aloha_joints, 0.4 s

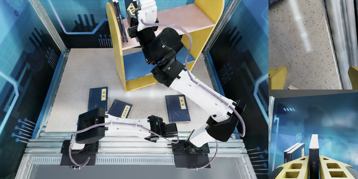R joints 50 91 99 20 25 -20, 351 0 590, 84 34 42, 32 -94 11, 10. L joints -85 116 85 -49 -21 24, 96 -103 61, 37 -12 -92, -88 28 -39, 79. Camera -114 0 849, 50 0 -86, 0 -100 -1
[-1.482, 2.030, 1.476, -0.848, -0.361, 0.413, 0.85, 0.874, 1.582, 1.719, 0.352, 0.443, -0.354, 0.10]

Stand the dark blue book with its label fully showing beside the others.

[-1.482, 2.030, 1.474, -0.848, -0.361, 0.414, 0.85, 0.888, 1.675, 1.718, 0.503, 0.428, -0.373, 0.00]
